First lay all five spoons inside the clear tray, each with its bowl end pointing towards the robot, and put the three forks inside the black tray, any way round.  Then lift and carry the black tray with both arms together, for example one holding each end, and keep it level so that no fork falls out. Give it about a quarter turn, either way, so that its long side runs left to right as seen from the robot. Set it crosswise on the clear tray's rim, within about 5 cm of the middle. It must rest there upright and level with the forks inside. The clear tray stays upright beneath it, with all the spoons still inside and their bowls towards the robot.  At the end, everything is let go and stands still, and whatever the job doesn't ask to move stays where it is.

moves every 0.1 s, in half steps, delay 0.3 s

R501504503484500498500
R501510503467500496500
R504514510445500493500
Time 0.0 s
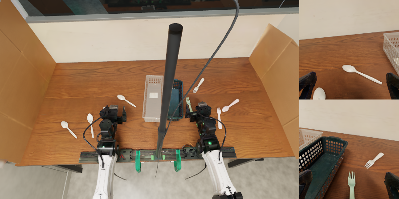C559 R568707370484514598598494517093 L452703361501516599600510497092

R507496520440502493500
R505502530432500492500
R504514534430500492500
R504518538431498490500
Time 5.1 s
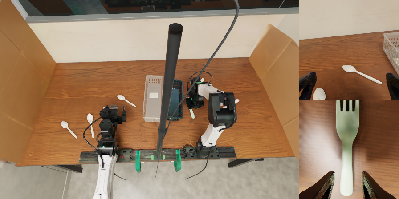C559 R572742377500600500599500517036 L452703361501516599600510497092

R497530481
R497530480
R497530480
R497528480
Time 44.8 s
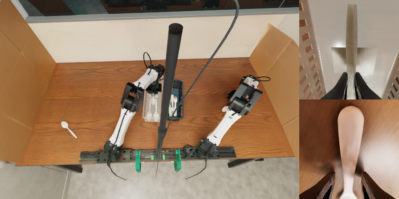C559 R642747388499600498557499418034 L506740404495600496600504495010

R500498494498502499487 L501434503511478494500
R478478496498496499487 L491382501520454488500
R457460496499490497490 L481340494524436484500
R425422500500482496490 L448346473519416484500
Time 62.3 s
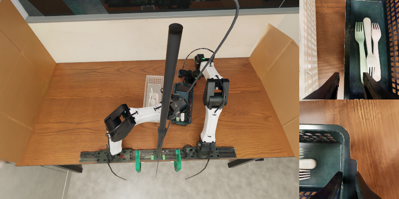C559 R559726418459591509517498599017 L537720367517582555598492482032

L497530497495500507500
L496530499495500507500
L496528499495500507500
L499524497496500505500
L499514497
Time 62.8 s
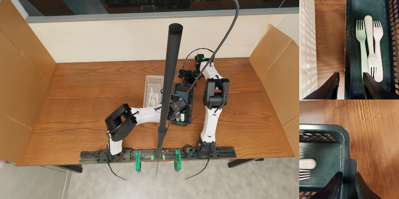C559 R559726418459591509516498599017 L536722367516582555598493483032

L498508499
L501504498
hold
hold
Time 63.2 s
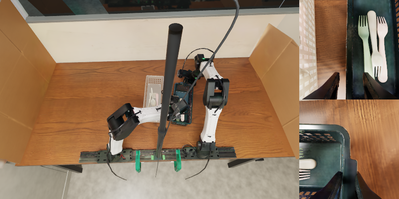C559 R559726418459591509516497599017 L536725366514583554598495483032

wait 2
L500500500500500500495
L500500500500500500495
L500500500500500500490
R500500500 L500500500500500500490
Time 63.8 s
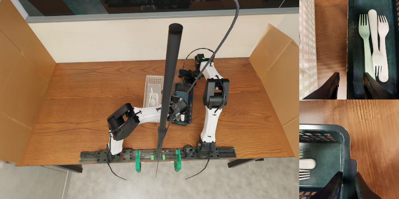C559 R559726418459591510516497599017 L536725366514583554598495483030

L500498500500500500490
L500498500500500500490
R499502497 L500498500500500500492
R500504496 L500498500500500500494
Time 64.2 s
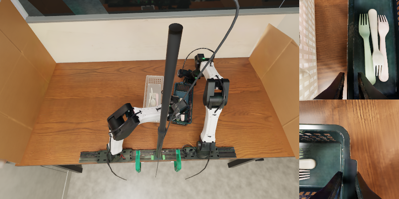C559 R559726418460591510516496599017 L536725366514583554598495483016

R507488494497504501500 L501482503500506500495
R514472493496508500500 L501466503500510500495
R529440492496516500500 L502434507500518500495
R539414490496524500500 L504402512500524500505
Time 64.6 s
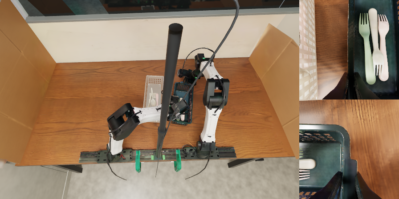C559 R559726418460591510516496599017 L536725366514583554598495483008

R546388486497530501500 L500374515501532498500
R551366486499536502500 L501358520503536497500
R544362481501546503500 L479356532506548496500
R532364478504556501500 L456362545506558496500
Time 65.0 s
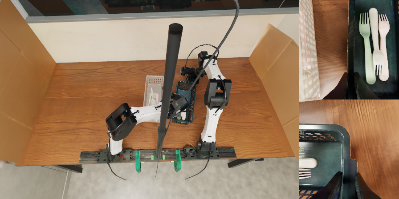C559 R564718417460591508524501597017 L537717367517585551597495476008

R505400472501566503500 L425396554506566496500
R485432466499570504500 L405426559507572494500
R468464455494574504500 L393454559506576496500
R456492442485576505500 L388470554506578496500
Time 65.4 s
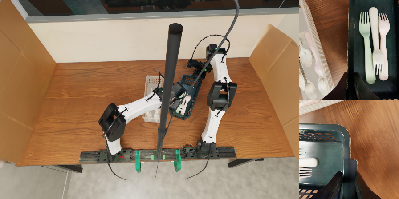C559 R569704416462591516542502591016 L533702373527585545590494457008

R450504431483578506500 L392476554506578496500
R450502426484582509500 L399474559510580496500
R452498427486586507500 L414474569514584493500
R449500424488586508500 L420474571515584489500
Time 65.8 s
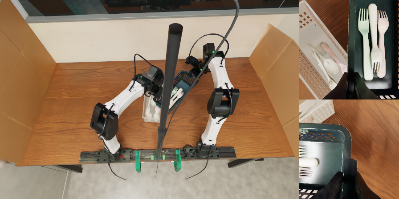C559 R563698413467590529567501574016 L514699384541586530571491430008

R440504423490588509500 L424478573518584488500
R433506420490588509500 L429480575521584485500
R453520434493574508500 L457492560524568484500
R474532447494560509500 L484504545526552482500
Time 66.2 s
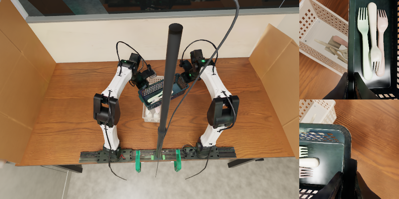C559 R550700404478591536590504543016 L494700395549587505538484409008

R495534457493542508500 L505500521523536485500
R503526465493530508500 L513490511519526486500
R505518472495522507500 L513492505511518487500
R503514475495516507500 L511492504509514488500
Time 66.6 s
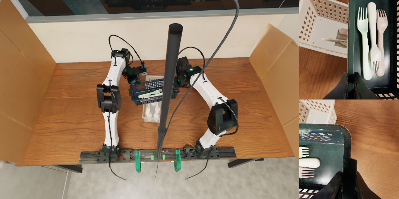C559 R544703398488591540598504520016 L487703403551586496516486402008

R503514475494516504500 L511492504509514488500
R503514477494514504500 L511492504509512488500
R503514477494514504500 L511492504508512490500
R503514477493514506500 L511492504506512490500
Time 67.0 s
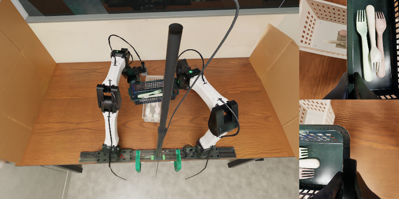C559 R544704397489590541599505516016 L487703403552585497512489401008

R502512479494512504500 L509492504506510490500
R501510486495508502500 L507492503506508491500
R499506491495504502500 L504494500502504494500
R500506494 L505494498
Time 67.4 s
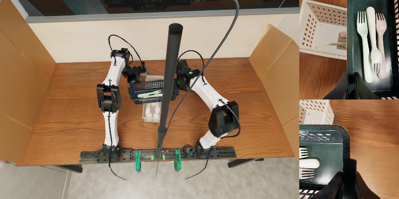C559 R544704395489591541599507511016 L488703404554584497508491401008

R500504496 L504494500
R500504496 L504494500
R499504497 L502494501
R499504497 L502494501
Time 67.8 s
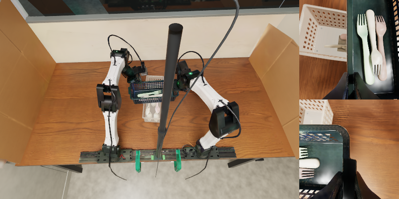C559 R544705395489591541599507509016 L488703404556583497506492401008

R497504497 L502494501
R497504497 L503496499
R497504497 L500496500
R499504497 L500496500
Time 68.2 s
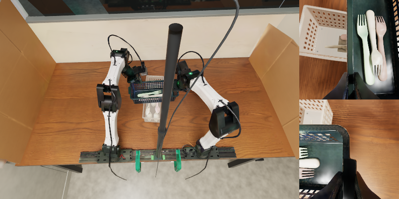C559 R544705395489591540599508509016 L488703404556583497506492400008

L500496500
L500496500
L500496500
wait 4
R498502499500498500528 L500496500500500500525
R498502499500498500528 L500496500500500500525
R498496506503498499515 L496502499500498504514
R499490508 L494508498500498506500
R501478503 L484498496500498506500
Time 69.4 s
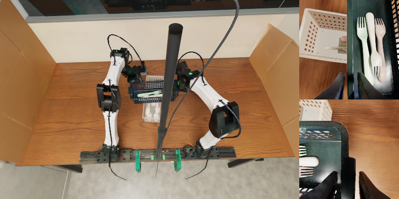C559 R544706393490592538599508508035 L489701405558582497505493400025

R501466496 L475486497500496506500
R505442487 L464464499507496505500
R505412487509500504500 L450442506514494503500
R527394481515500506500 L425436494521494502500
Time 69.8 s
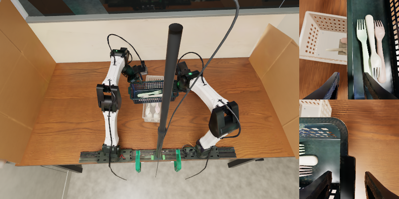C559 R545707392491593536599507508043 L489701404558581496505491401032

R549388470519500507500 L412430478525494501500
R566404468519498506500 L410438460523496501500
R569420472517496505500 L419452450522498500500
R553442480514494503500 L442474457515500500500
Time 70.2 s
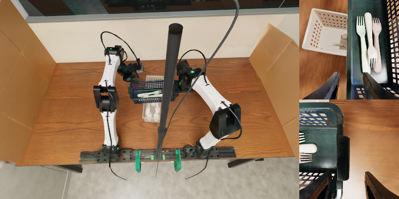C559 R548701387492594532600506508043 L481694404558581501508496400032

R536456484512492503500 L459486469511502500500
R518466492510492502500 L480494481507502498500
R509472495508494501500 L489496489
R503476497508494501500 L495496491
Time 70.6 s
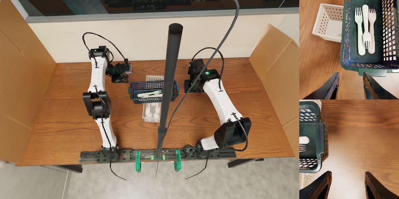C559 R559692382491593536600508506043 L468686397558580511511506401032

R503476499510496502500 L494496493
R503476499511498500500 L494496493
R503476499511498500500 L494494493
R502480501508498501500 L495494496
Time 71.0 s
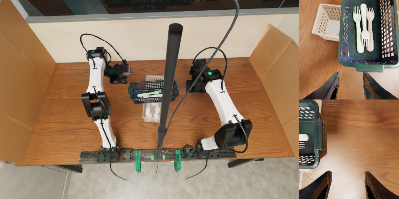C559 R560691381490593536599508508043 L467687396559580511510506401032

R503488503 L496496499
R500492504
R499492504
R499492504
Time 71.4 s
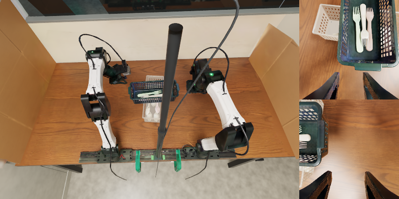C559 R560689380489592538599508509043 L467686395559580513511508401032

R499494504
R499494504
R499494504
R499496502
hold
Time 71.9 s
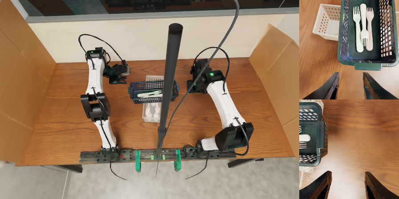C559 R560689381489592539599508509043 L467686395559580513511508401032

hold
hold
hold
hold
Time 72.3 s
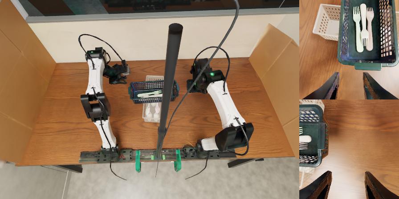C559 R560688381489591539599508509043 L467686395559580513511508401032

hold
hold
hold
hold
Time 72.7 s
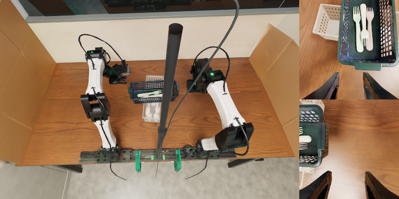C559 R560688381489591540599508509043 L467686395559580513511508401032

hold
hold
hold
hold
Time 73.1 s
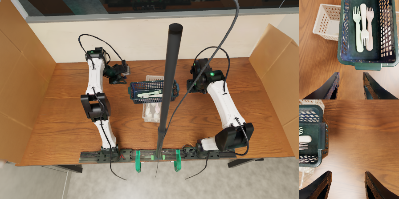C559 R560688381489591540599508509043 L467686395559580513511508401032

done
